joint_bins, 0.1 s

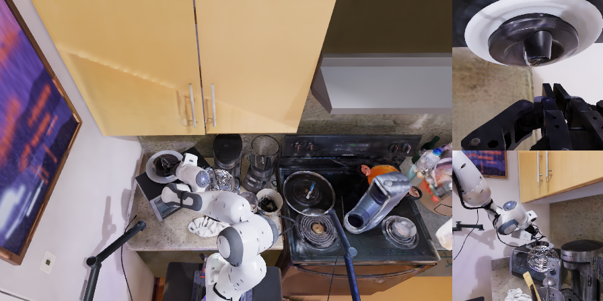R joints 93 -24 -68 -144 13 186 -36, 569 263 334, 60 56 -58, -64 76 8, 3. Camera -254 -26 1528, 61 0 -79, 0 -100 0

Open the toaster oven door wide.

107 129 147 131 117 108 141 0
